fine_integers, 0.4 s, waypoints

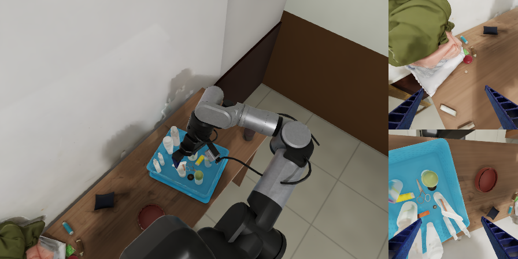R 325 -289 180, -5 38 -93, -6 92 38, 103. L 245 402 204, 73 -35 -59, -43 -90 0, 103. Camera 25 -61 1063, 37 -34 -87, -70 -71 -2
32454,-28912,18031,1040,-30438,-5972,10340,24520,40205,20393,25698,-5736,13098,10340

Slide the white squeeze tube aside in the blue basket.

33053,-27091,16980,7443,-30215,-4037,10340,24520,40205,20393,25698,-5736,13098,10340
